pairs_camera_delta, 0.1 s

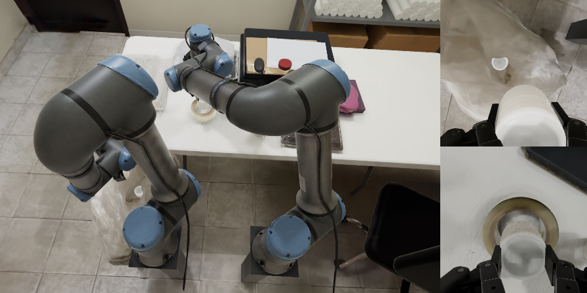R -75 -217 1138, -3 52 85, 89 -37 26, 45. L -419 112 1124, -3 52 85, 29 82 -49, 54. Camera 972, 2 -52 -85

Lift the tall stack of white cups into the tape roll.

R: position x=-1 y=+11 z=+20 rotation rx=-0.1 ry=+0.0 rz=+0.0 grip=-12 | L: position x=+1 y=-30 z=-43 rotation rx=+0.1 ry=-0.1 rz=+0.1 grip=-15
